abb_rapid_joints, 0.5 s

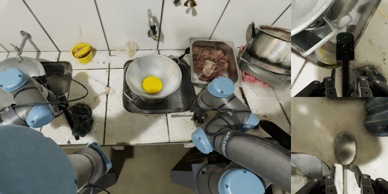R joints -58 -82 -150 -36 91 124, 315 -265 164, 0 0 -100, -100 4 0, 43. L joints -51 -81 -143 -39 90 7, 358 417 211, 12 7 -99, 52 -85 0, 39. Camera 68 2 901, 44 -3 -90, -3 -100 1
T_ROB_R: MoveAbsJ [-58.2,-82.2,-149.9,-36.2,90.6,123.6], vmax, fine, tool0;
T_ROB_R: g_MoveTo 42.7;
T_ROB_L: MoveAbsJ [-51.4,-81.3,-142.6,-39.5,89.9,7.1], vmax, fine, tool0;
T_ROB_L: g_MoveTo 38.6;

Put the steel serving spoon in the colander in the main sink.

T_ROB_R: MoveAbsJ [-58.2,-82.3,-150.1,-35.9,90.6,123.6], vmax, fine, tool0;
T_ROB_R: g_MoveTo 2.1;
T_ROB_L: g_MoveTo 37.9;
